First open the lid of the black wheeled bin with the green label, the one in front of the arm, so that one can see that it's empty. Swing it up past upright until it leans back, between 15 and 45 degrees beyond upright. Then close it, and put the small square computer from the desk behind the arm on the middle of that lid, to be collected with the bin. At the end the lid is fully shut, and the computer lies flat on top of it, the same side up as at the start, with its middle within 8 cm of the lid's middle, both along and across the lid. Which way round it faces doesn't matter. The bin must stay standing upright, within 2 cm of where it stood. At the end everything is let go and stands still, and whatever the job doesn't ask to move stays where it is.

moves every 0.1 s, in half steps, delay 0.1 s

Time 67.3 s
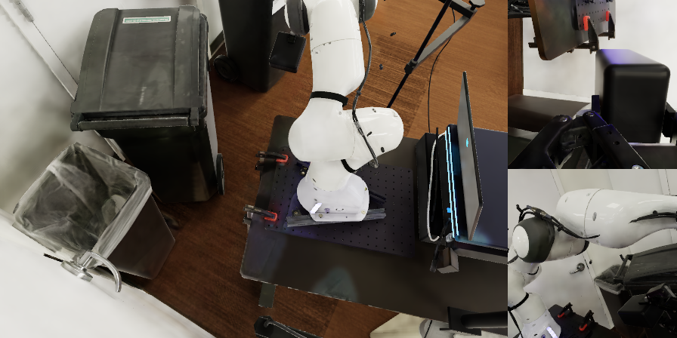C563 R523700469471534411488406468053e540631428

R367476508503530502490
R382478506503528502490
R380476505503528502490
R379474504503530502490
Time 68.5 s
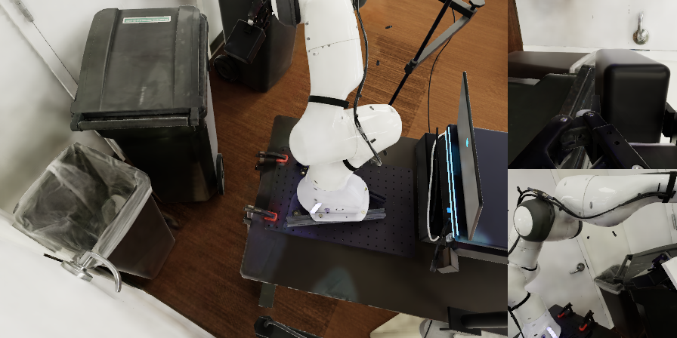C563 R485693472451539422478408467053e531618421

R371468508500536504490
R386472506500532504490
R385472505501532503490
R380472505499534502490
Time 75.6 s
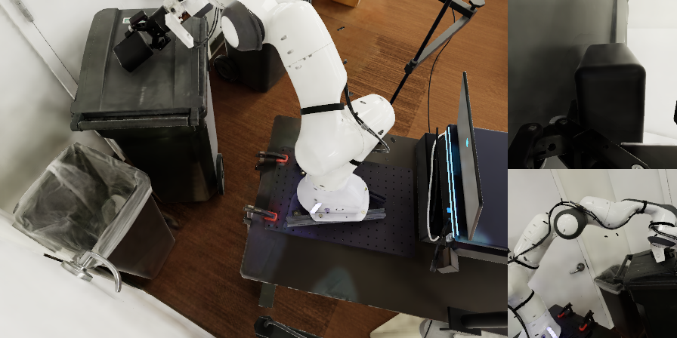C563 R388704472420543458462410481088e502623411

R572532520506496490500
R581520521506494490500
R593480521504492493500
R602442520505492496500
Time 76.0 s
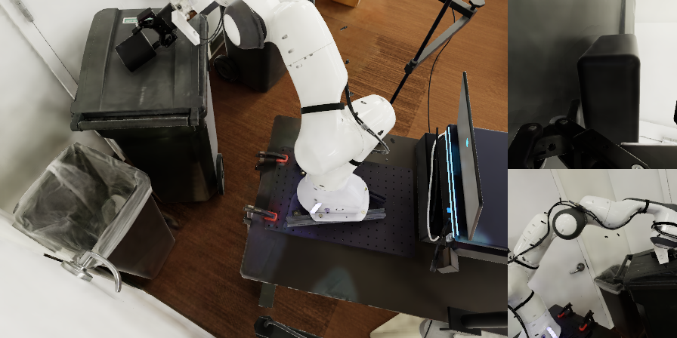C563 R396702479419543460461410481088e506621412

R602406517503492499500
R600396512500492500500
R579442494499492495500
R557494479499494490500
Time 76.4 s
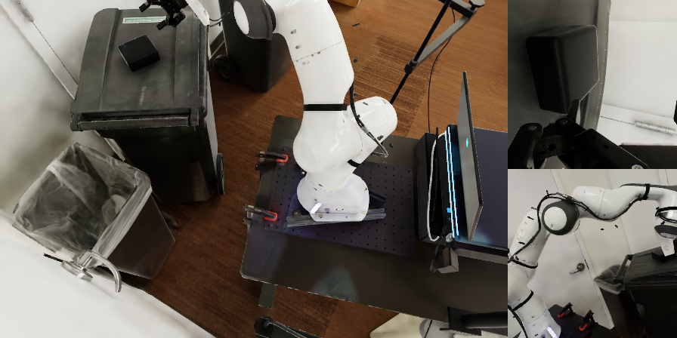C563 R405681485417538459468407480088e511616412

R538536469499494486500
R528556465499494486500
R527558467499494486500
R528554470501494487500
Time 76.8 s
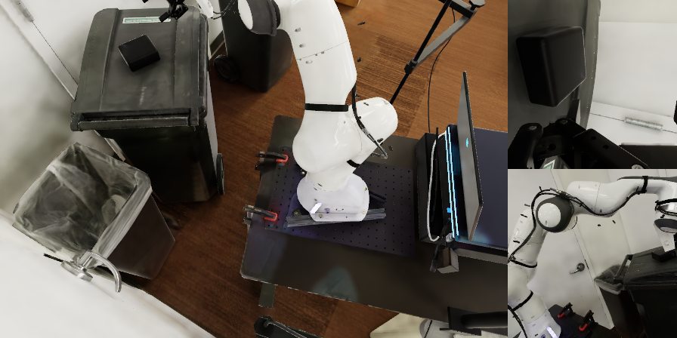C563 R406681484418539458467408481088e513614412

R522542476500496488500
R517528484502498492500
R510512492
R505504499
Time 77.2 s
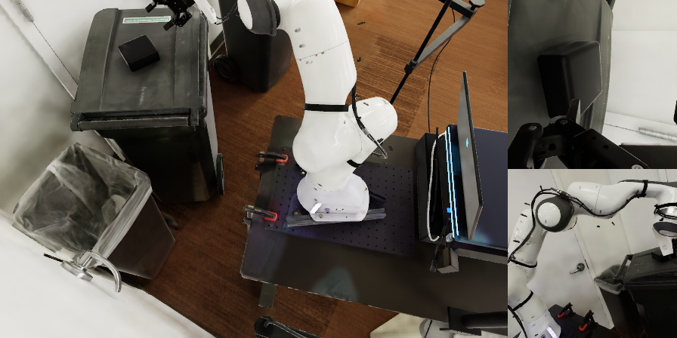C563 R409687481421542456462409481088e513613411

hold
R500500504
R497504505
R497504505
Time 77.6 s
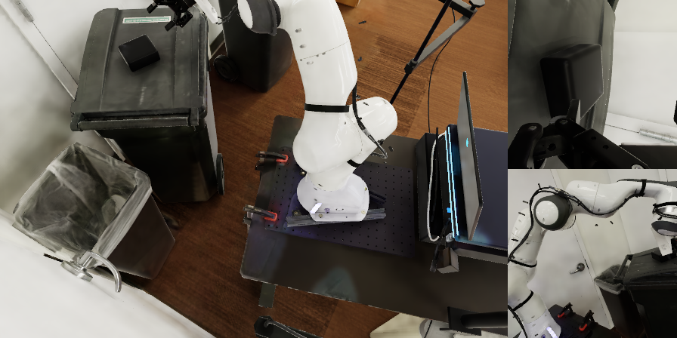C563 R410686481421543457462410480088e513612410

R496504502
R496502502
hold
hold
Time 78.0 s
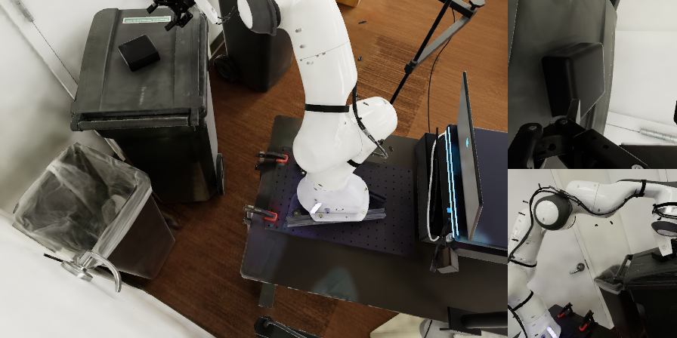C563 R410687481421543457462410479088e513612410

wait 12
R498498503
R498496503
R498496503
R498498503
hold
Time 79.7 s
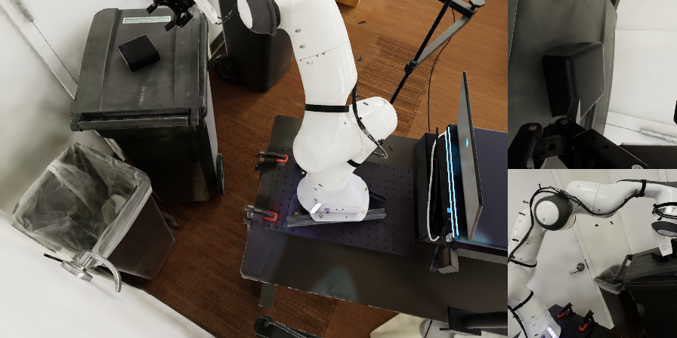C563 R409687481421543457462410479088e512612410

done
